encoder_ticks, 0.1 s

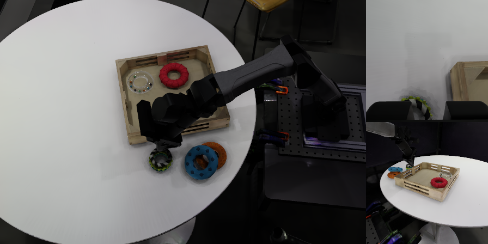R joints 24 128 113 -36 5 7, 509 219 41, 61 17 -77, 27 -96 0, 8. Camera 402 740 1071, 4 -51 -86, -100 -9 0
2325,3502,3336,1636,2109,2129,8

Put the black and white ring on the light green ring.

2325,3502,3336,1636,2109,2129,4
